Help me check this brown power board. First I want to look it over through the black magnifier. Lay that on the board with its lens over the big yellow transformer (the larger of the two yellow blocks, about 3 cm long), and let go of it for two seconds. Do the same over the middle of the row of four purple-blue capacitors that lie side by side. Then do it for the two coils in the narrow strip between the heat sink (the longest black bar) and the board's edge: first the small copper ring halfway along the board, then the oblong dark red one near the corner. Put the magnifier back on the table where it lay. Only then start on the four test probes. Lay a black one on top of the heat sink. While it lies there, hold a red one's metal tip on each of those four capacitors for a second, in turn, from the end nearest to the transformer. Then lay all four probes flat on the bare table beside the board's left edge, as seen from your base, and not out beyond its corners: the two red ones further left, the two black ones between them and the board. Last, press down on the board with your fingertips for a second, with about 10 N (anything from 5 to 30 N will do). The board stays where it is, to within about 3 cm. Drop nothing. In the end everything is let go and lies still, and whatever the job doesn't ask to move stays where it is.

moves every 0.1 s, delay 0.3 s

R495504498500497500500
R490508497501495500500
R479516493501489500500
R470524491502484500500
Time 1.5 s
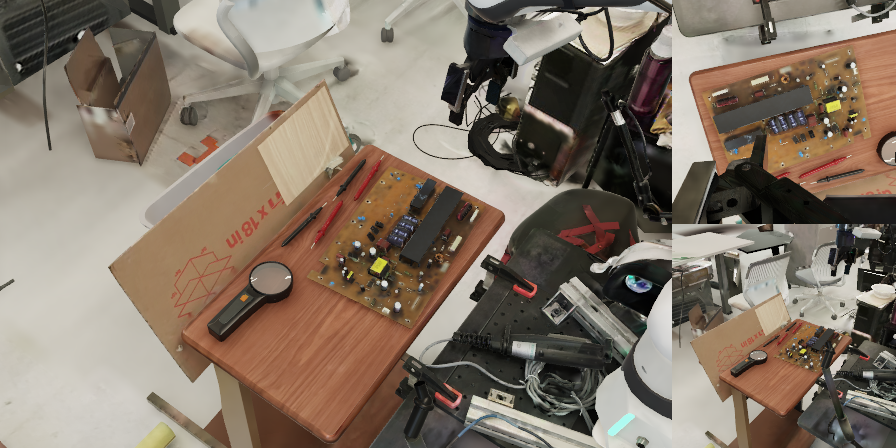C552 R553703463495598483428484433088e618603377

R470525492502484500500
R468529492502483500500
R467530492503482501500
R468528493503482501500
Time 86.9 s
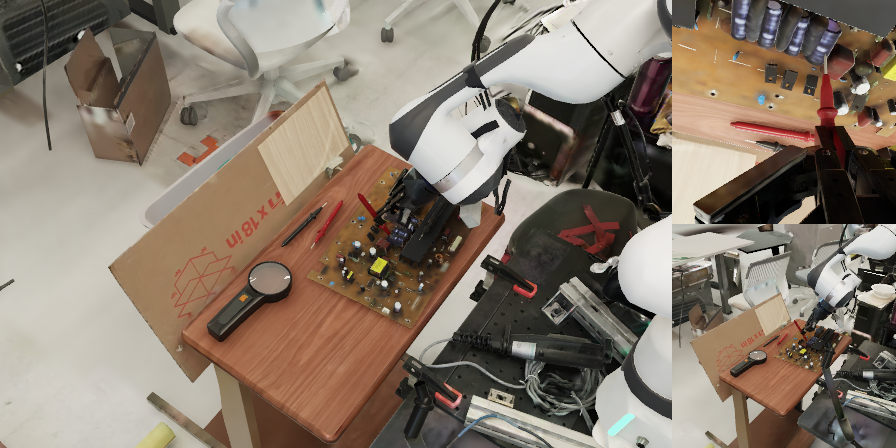C552 R520772469447585510483500402009e618641440

R503503500
R503503500
R504502500
R504502500
R504502500
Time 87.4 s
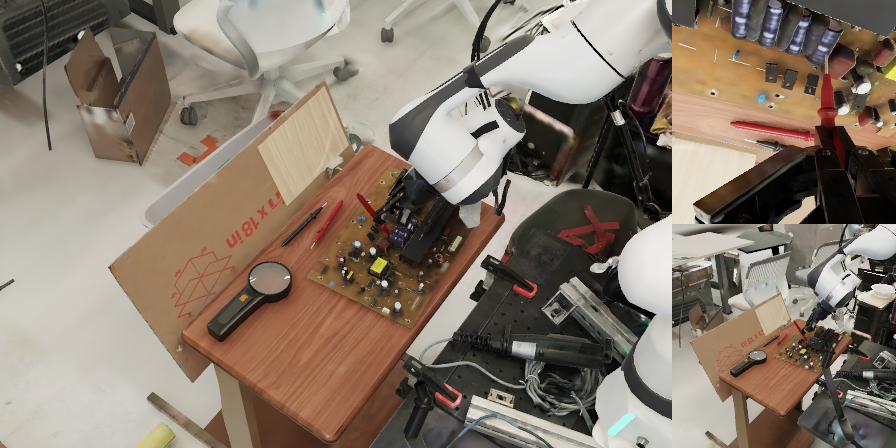C552 R519772469447584510483500402009e618641441

R504502500
R504502500
R504502500
R504502500
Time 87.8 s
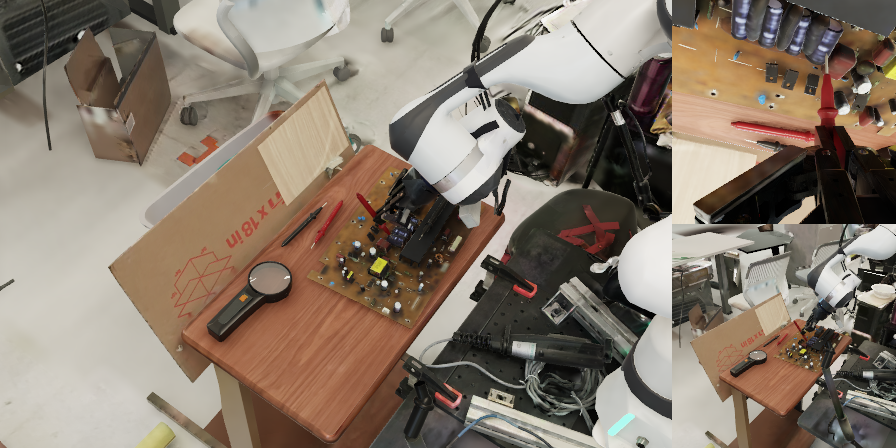C552 R519772469447584510482500402009e618641441

R503497500
R503491500
R505485503
R506480506
R506482508
R502485506
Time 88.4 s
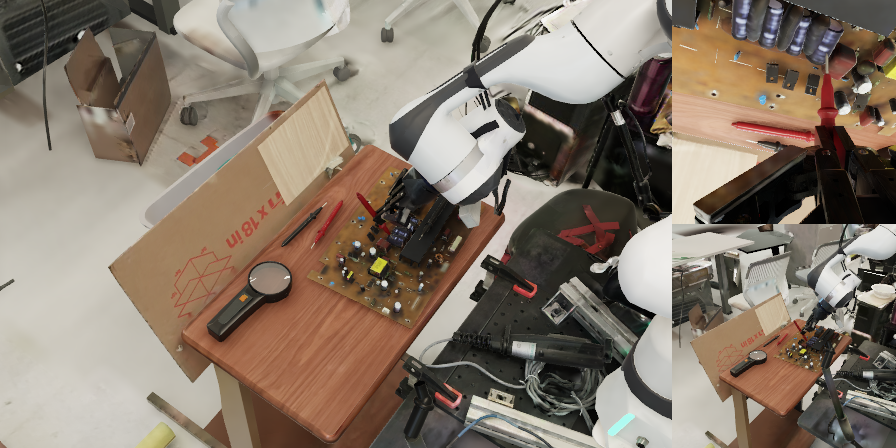C552 R520772469447584510482500402009e618641441

R499487504
R496490502
R494493499
R492495496
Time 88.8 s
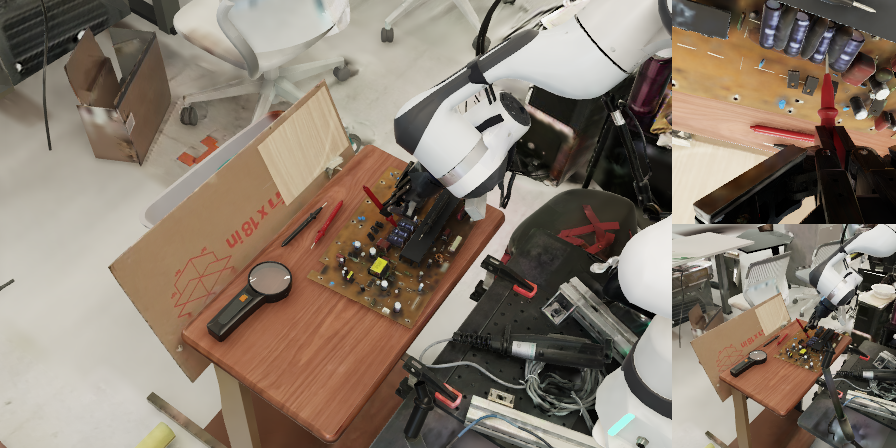C552 R523772473449585512481502402009e617639439

R490495494
R489494493498498502492
R488493494498498502492
R488492494498498502492
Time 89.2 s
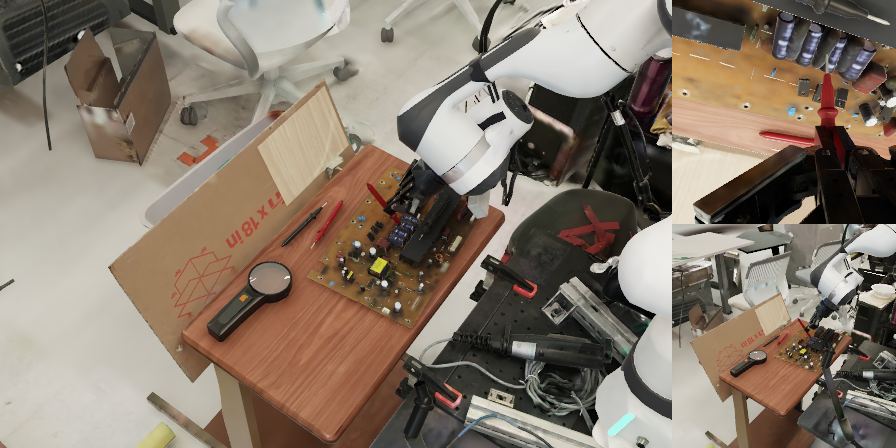C552 R525773475449585512480502402009e617638439

R487492494498498502492
R487491494499498502492
R487490494499498502492
R490491495
